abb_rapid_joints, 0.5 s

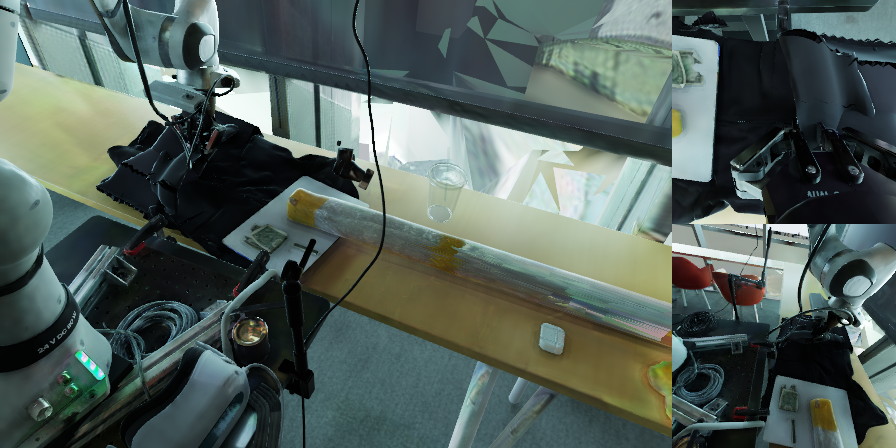R joints 3 33 13 -113 -3 134 16, 529 174 111, -22 3 -98, -2 100 3, 27. Camera -152 -544 745, 66 34 -67, 47 -89 0
MoveAbsJ [3.4,32.5,13.5,-113.1,-2.8,133.7,16.5], vmax, fine, tool0;
g_MoveTo 27.1;

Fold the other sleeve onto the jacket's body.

MoveAbsJ [3.8,34.6,12.7,-111.3,-3.2,134.9,15.5], vmax, fine, tool0;
g_MoveTo 0.0;
